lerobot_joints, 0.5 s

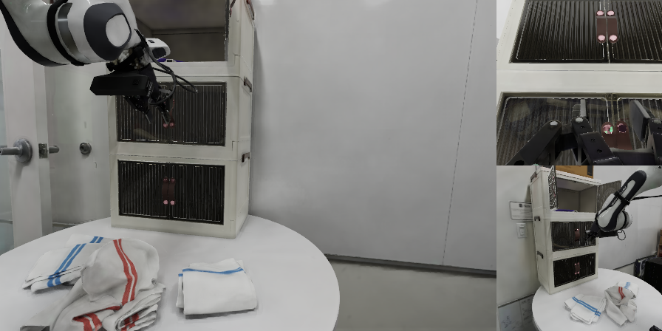R joints 8 12 -7 -128 0 183 3, 704 14 388, 69 -2 -72, 2 100 0, 45. Camera 47 -354 347, 98 16 -12, 16 -99 3
{"j1.pos": 7.8, "j2.pos": 11.6, "j3.pos": -6.8, "j4.pos": -127.6, "j5.pos": -0.3, "j6.pos": 182.5, "j7.pos": 2.7, "grip.pos": 52}

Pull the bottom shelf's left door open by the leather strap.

{"j1.pos": 11.7, "j2.pos": 22.0, "j3.pos": -8.1, "j4.pos": -125.3, "j5.pos": 0.7, "j6.pos": 189.8, "j7.pos": 5.0, "grip.pos": 51}
